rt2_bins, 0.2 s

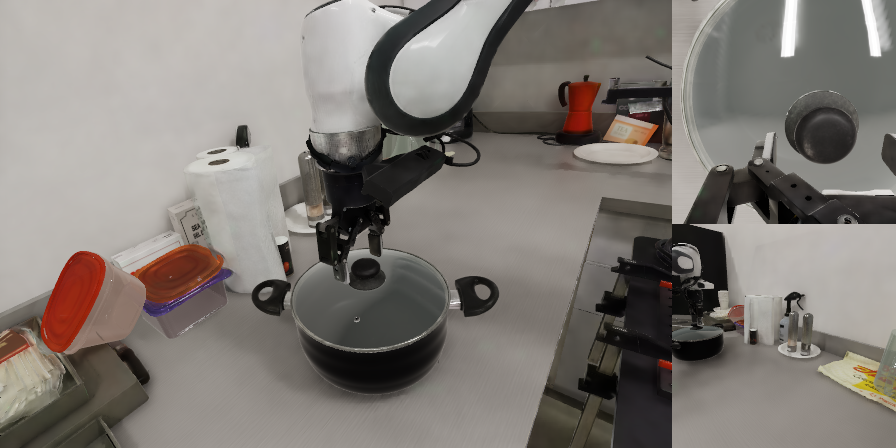R 520 254 150, -2 0 -100, 2 100 0, 77. Camera 251 594 445, 60 -66 -45, -77 -62 -12

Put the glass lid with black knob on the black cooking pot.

0 128 128 152 128 128 128 0
